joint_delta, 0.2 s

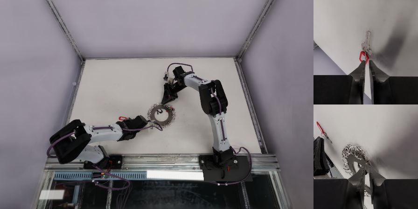R joints 22 133 97 -40 -46 13, 364 -21 25, -11 73 -68, 22 -65 -73, 8. L joints -53 79 26 -12 -35 41, 231 193 25, 68 5 -74, -74 -4 -68, 7. Camera -178 8 951, 49 1 -87, 0 -100 -1

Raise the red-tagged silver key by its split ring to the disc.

R504500499506505502499 L505499500505500504499
